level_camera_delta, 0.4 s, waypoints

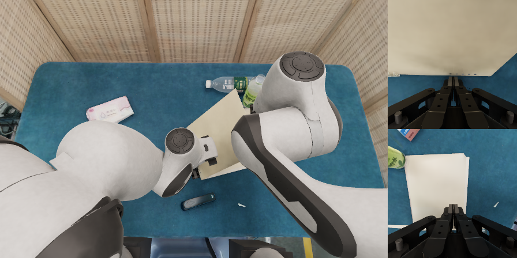R 194 642 235, 5 100 1, 30 0 -96, 1. L 12 862 188, 11 99 4, 28 1 -96, 1. Camera 883, 2 93 36, 100 -2 0

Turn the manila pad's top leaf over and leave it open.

R486490500496500514499 L504506502499499500499
